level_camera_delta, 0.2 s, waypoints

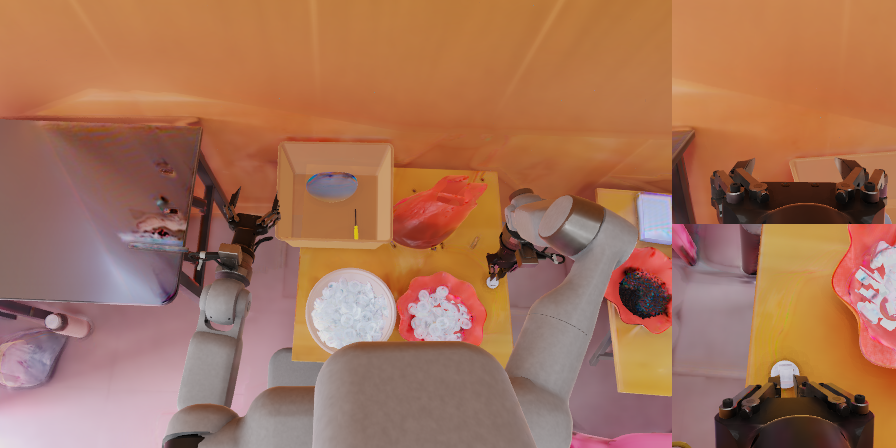R 443 1298 301, 0 96 -29, -100 -2 -6, 13. L -184 1048 458, 14 26 96, 99 -1 -14, 88. Camera 1328, 0 94 34, 100 0 0

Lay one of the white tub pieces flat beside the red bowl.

R505504500500499499487
